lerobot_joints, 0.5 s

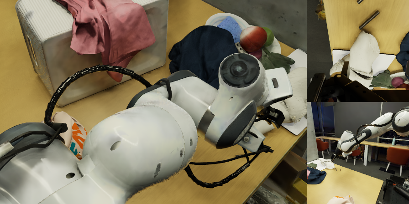R joints -14 60 18 -69 -17 157 -4, 876 -4 121, 50 8 -86, -15 99 0, 88. Camera 234 -299 947, 45 46 -76, 71 -70 0
{"j1.pos": -13.5, "j2.pos": 60.5, "j3.pos": 17.7, "j4.pos": -68.6, "j5.pos": -16.5, "j6.pos": 157.2, "j7.pos": -3.9, "grip.pos": 100}

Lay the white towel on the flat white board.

{"j1.pos": -14.8, "j2.pos": 51.4, "j3.pos": 16.9, "j4.pos": -80.9, "j5.pos": -16.2, "j6.pos": 157.3, "j7.pos": -0.9, "grip.pos": 100}
